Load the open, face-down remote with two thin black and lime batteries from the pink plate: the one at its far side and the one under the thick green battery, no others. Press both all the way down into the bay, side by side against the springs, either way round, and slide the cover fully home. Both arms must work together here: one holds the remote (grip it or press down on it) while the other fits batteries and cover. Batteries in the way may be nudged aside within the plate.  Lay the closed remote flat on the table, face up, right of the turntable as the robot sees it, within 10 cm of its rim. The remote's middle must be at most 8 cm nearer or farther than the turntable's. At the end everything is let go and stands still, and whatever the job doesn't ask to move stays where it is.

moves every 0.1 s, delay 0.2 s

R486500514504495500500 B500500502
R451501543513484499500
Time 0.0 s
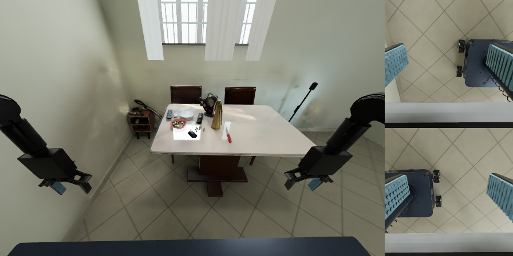C534 R609623319498600499600502500086 L391623313501600498600499505086 E500534

R421500555518477500500
R427499540515480501500
R466499515507490500500
R492500503502497499500
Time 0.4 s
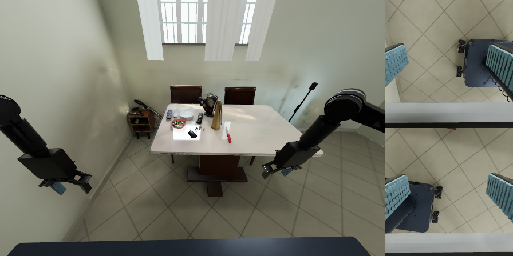C534 R587623335495599516598502522086 L391623313501600498600499505086 E500534

hold
hold
hold
hold
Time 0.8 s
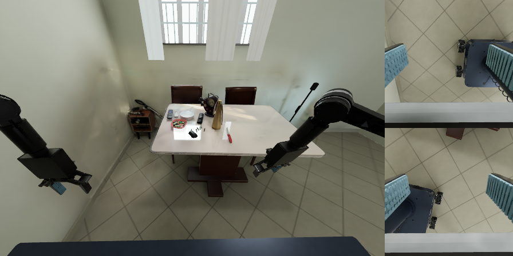C534 R582623337494598520596501527086 L391623313501600498600499505086 E500534

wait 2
B504503499
B508505500
B512508500
B515510500
B516510500
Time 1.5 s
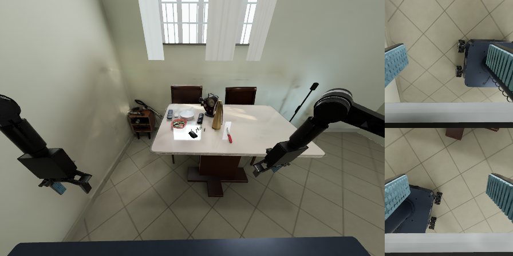C534 R582623338494598520596500527086 L391623313501600498600499505086 E500534

B517510500
B517510500
B517510500
B516510500
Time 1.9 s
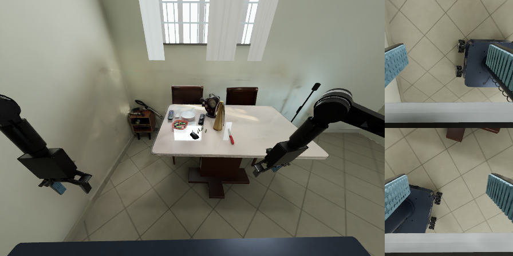C534 R582618340494598520597500526086 L390618317501600498600499504086 E500534

B516510500
B516510500
B516510500
B516510500
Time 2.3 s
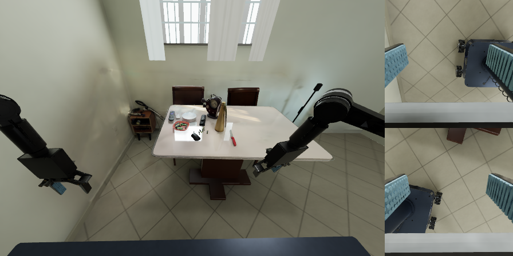C535 R581626334495598520597500526086 L390626312501600498600499504086 E500534

B516510500
B516510499
B517510500
B517510500
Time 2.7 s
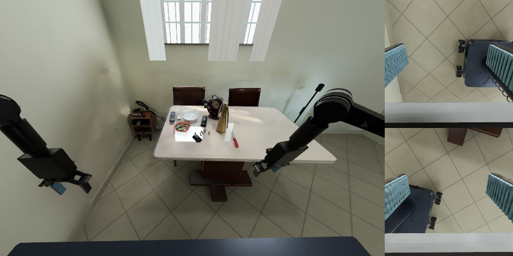C535 R581623337494598520596500526086 L389623314501600498600499505086 E500534

B517510500
B516510500
B516510500
B516510500
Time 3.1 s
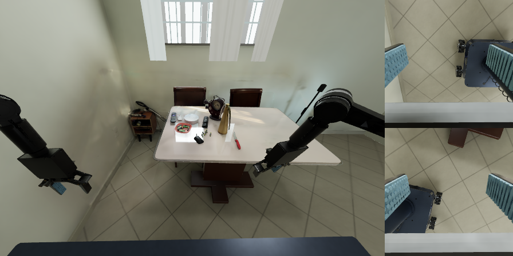C535 R582623336495598520597500526086 L390623314501600498600499504086 E500534

B516510500
B517510500
B517510500
B516510500
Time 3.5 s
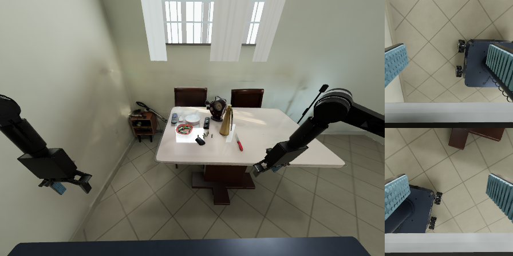C534 R580621338495598520597500525086 L388621317501600498600499503086 E500534

B516510500
B516510500
B516510500
B517510500
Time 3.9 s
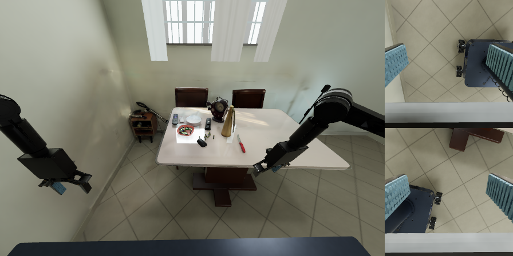C534 R580621336495598520597500526086 L388621314501600498600499504086 E500534

B517510500
B516510500
B516510500
B516510500
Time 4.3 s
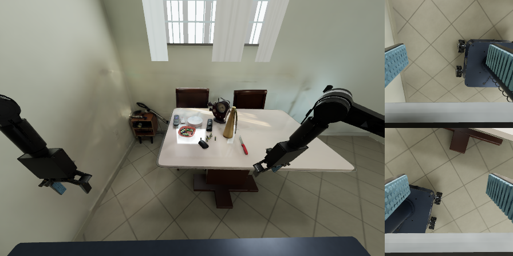C534 R579619340494598520596500527086 L387619316501600498600499505086 E500534

B516510500
B516510500
B516510500
B516510500
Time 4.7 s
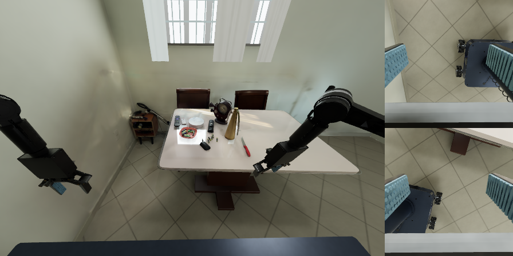C535 R581622337494598520596500526086 L389622313501600498600499505086 E500534

B517510500
B517510500
B517510500
B516510500
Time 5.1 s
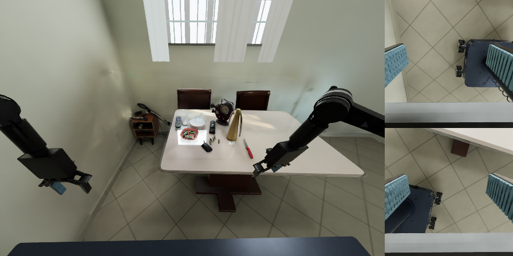C535 R576623338494598520596500526086 L384623315501600498600499504086 E500534

B516510500
B516510500
B516510500
B516510500
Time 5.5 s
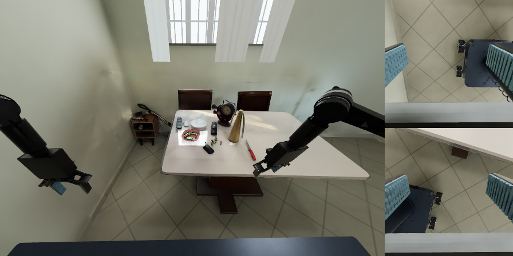C534 R583623334495598520597500526086 L391623311501600498600499504086 E500534

B516510500
B516510500
B517510500
B517510500
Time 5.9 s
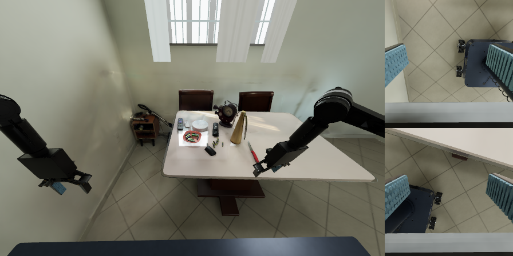C534 R577622338494598520596500527086 L386622313501600498600499505086 E500534

B517510500
B516510500
B516510500
B516510500
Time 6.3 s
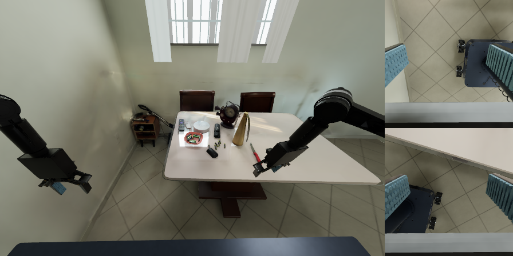C534 R580620342495598520597500525086 L389620321501600498600499503086 E500534

B516510500
B516510500
B516510500
B516510500
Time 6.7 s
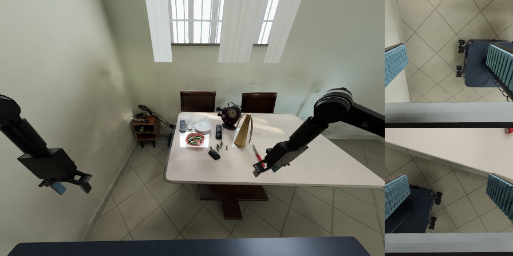C534 R581615338495598520597500526086 L390615316501600498600499504086 E500534

B517509500
B517509500
B517510500
B516510500
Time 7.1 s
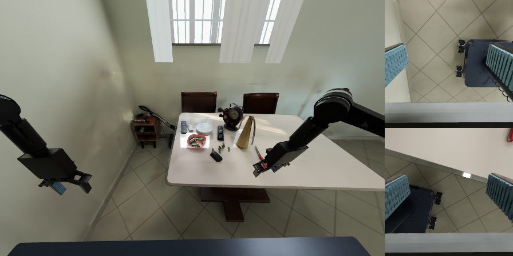C535 R582623338494598520597500526086 L390623315501600498600499504086 E500534

B516510500
B516510500
B516510500
B516510500
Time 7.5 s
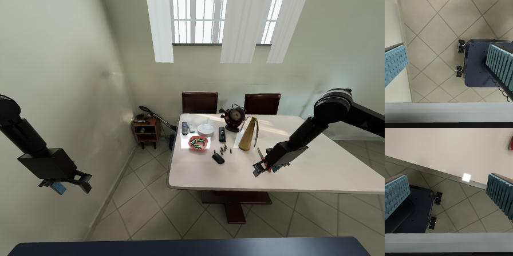C534 R581623337494598520596500526086 L390623314501600498600499504086 E500534

B516510500
B516510500
B517510500
B517510500
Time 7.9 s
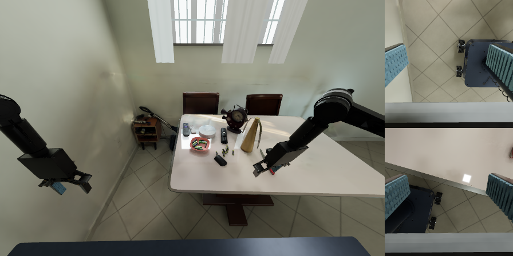C535 R581621337494598520597500526086 L389621314501600498600499504086 E500534

B517510500
B516510500
B516510500
B516510500
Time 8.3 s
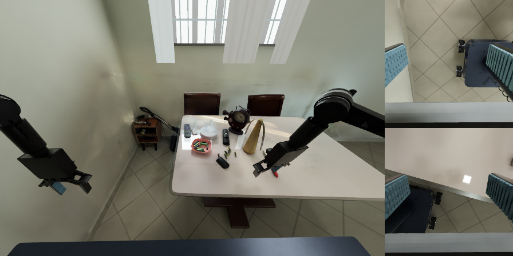C535 R578624337495598520597500525086 L387624316501600498600499503086 E500534

B516510500
B516510500
B516510500
B517510500
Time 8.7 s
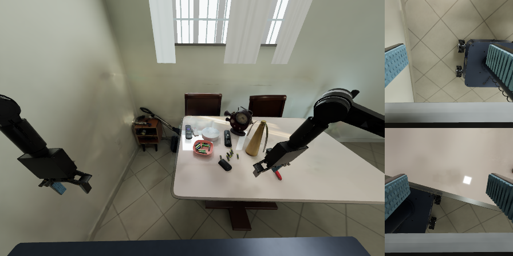C534 R583622336494598520596500527086 L391622312501600498600499505086 E500534

B517510500
B517510500
B516510500
B516510500
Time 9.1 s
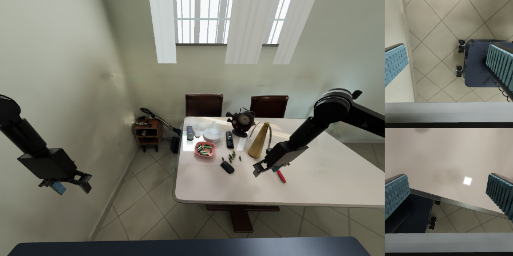C534 R585624341494598520597500526086 L393624319501600498600499504086 E500534

B516510500
B516510500
B516510500
B516510500
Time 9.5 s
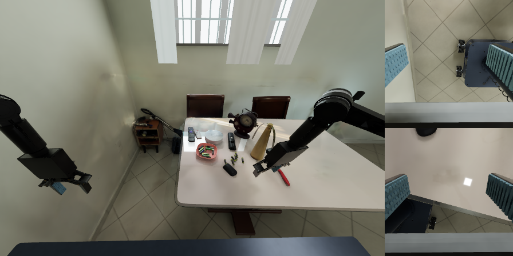C534 R577620336495598520597500525086 L385620316501600498600499503086 E500534

B516510500
B517510500
B517510500
B517510500
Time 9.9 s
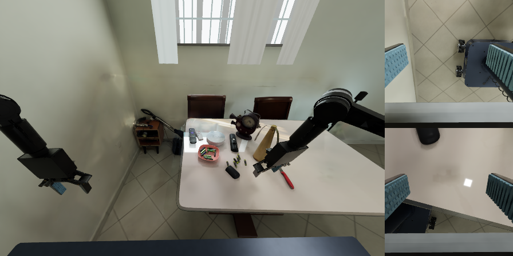C534 R582623337494598520596500527086 L390623313501600498600499505086 E500534

B516510500
B516510500
B516510500
B516510500
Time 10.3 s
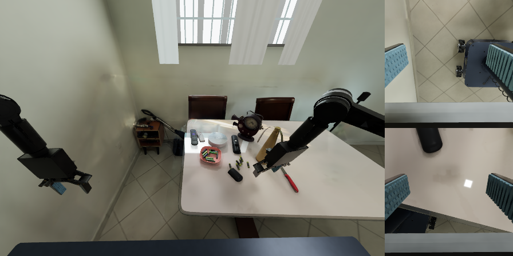C534 R582621336495598520597500526086 L390621314501600498600499504086 E500534

B516510500
B516510500
B517510500
B517510500
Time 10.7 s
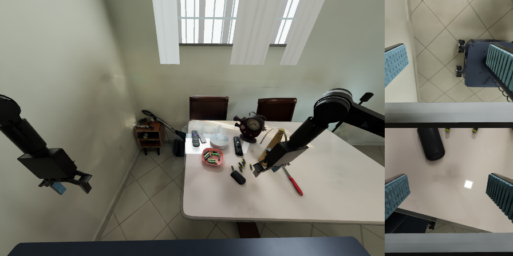C534 R579622339495598520597500526086 L388622317501600498600499504086 E500534

B517510500
B516510500
B516510500
B516510500
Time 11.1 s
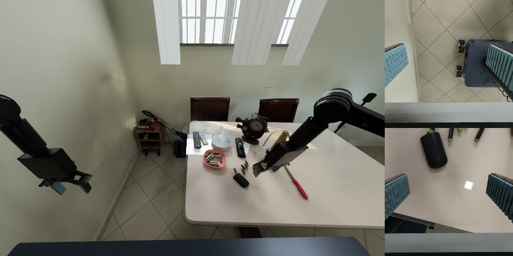C535 R579624338494598520597500526086 L387624315501600498600499504086 E500534

B516510500
B516510500
B516510500
B516510500
